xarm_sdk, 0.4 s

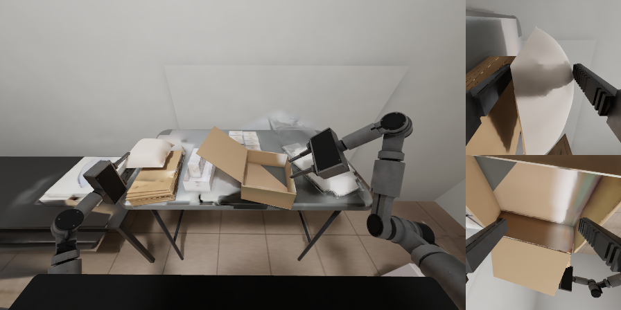R 581 -231 154, 23 59 -77, -97 14 -18, 68. L 658 457 120, 99 -11 -3, 3 -1 100, 58. Base. Head 0 40. Camera 140 1 590, 76 0 -64, 1 -100 0
right.set_servo_cartesian([580.7, -230.6, 154.5, -166.7, 37.3, -90.1])
right.set_gripper_position(632)
left.set_servo_cartesian([658.4, 457.1, 119.9, 91.6, -0.6, 83.8])
left.set_gripper_position(534)
base.move(0.0, 0.0, 0.0)
head.move(0.0, 39.9)

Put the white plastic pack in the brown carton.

right.set_servo_cartesian([580.8, -230.7, 154.5, -166.6, 37.2, -90.0])
right.set_gripper_position(623)
left.set_servo_cartesian([656.3, 457.2, 133.3, 91.5, -0.6, 83.9])
left.set_gripper_position(161)
